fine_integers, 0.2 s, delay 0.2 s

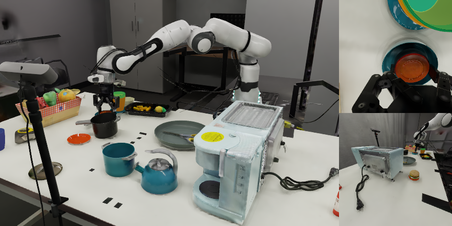R 540 -597 24, 15 2 -99, -13 99 0, 72. Camera 1616 296 555, -84 -41 -36, -44 90 0
54049,-59724,2429,-1999,29855,218,7227

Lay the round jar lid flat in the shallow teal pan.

54043,-60180,2355,-1809,29778,131,3223
